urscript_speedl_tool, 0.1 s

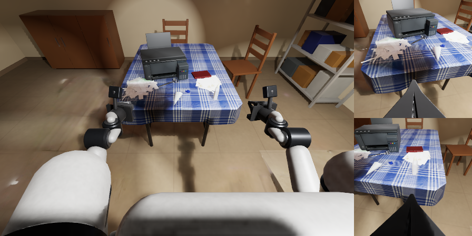R 326 410 500, -17 25 95, 98 -1 18, 0. L -210 413 497, 17 25 95, 99 0 -17, 0. Base. Camera 633, 0 71 70, 100 0 0

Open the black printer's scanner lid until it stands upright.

speedl(in_tool([0.000, 0.000, 0.000, 0.00, 0.00, 0.00]), a=5) # right
rq_move(255) # right
speedl(in_tool([0.000, 0.000, 0.000, 0.00, 0.00, 0.00]), a=5) # left
rq_move(255) # left
set_base([0.047, -0.022, 0.03])
